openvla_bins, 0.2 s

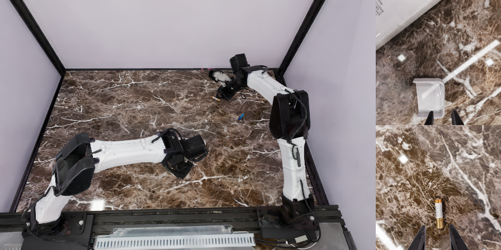R 149 -142 1016, -40 19 89, 63 -65 42, 24. L -35 171 833, 4 43 90, 80 53 -29, 20. Camera 838, 2 -52 -85

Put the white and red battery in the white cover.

128 128 128 128 128 128 66 128 128 128 128 127 128 54
